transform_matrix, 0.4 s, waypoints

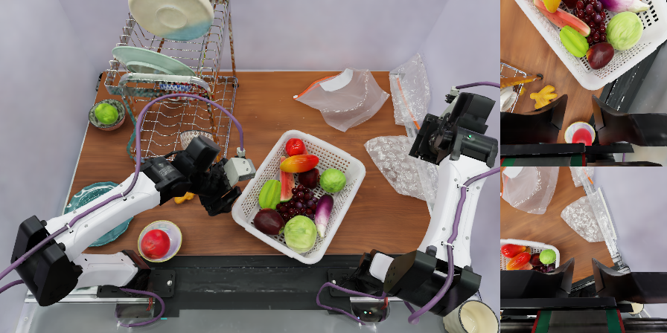R 260 -420 253, 58 -25 -77, -40 -91 0, 38. L 185 69 149, 18 -59 -79, -93 -36 5, 51. Camera -171 13 954, 49 -1 -87, 0 -100 1
right matrix: 0.708 -0.404 0.579 0.260 -0.314 -0.915 -0.254 -0.420 0.633 -0.002 -0.774 0.253; gripper: 0.038
left matrix: 0.313 -0.932 0.182 0.185 -0.723 -0.358 -0.591 0.069 0.616 0.053 -0.786 0.149; gripper: 0.051

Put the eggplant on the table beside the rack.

right matrix: 0.708 -0.405 0.579 0.260 -0.314 -0.914 -0.255 -0.421 0.633 -0.002 -0.774 0.253; gripper: 0.037
left matrix: 0.714 -0.655 0.247 0.175 -0.495 -0.721 -0.484 -0.081 0.496 0.224 -0.839 0.184; gripper: 0.050
